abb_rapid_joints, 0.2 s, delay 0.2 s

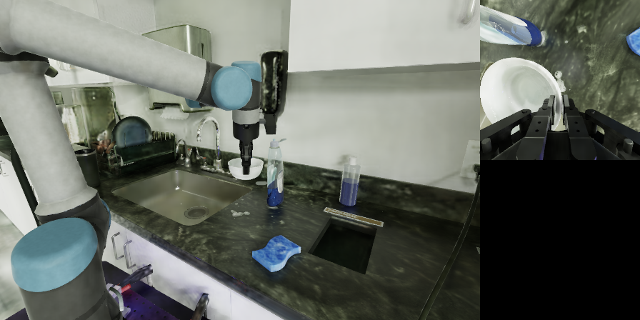R joints -214 -98 115 -113 -77 24, 471 -86 185, 20 13 -97, -81 -54 -24, 9. Camera -109 -457 410, 79 54 -28, 56 -83 -1
MoveAbsJ [-213.6,-97.7,115.1,-112.9,-77.2,23.6], vmax, fine, tool0;
g_MoveTo 9.3;

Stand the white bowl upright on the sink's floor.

MoveAbsJ [-194.7,-81.5,121.9,-135.3,-77.0,21.0], vmax, fine, tool0;
g_MoveTo 0.4;
